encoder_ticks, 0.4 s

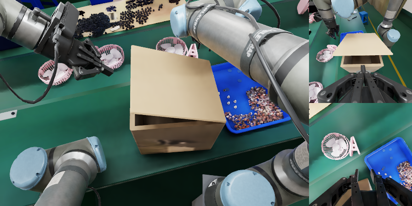R joints -65 -94 -106 -63 88 36, 542 -206 203, 15 0 -99, -18 -98 -3, 40. L joints -67 -46 -116 -117 52 105, 245 83 370, 11 -64 -76, -98 -18 0, 0. Camera -80 -115 761, 51 12 -85, 13 -99 -7
1314,977,841,1334,3048,2458,40,1281,1528,727,715,2637,3245,0

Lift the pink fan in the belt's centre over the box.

1325,769,995,1305,3089,2515,23,1280,1527,728,715,2637,3245,0
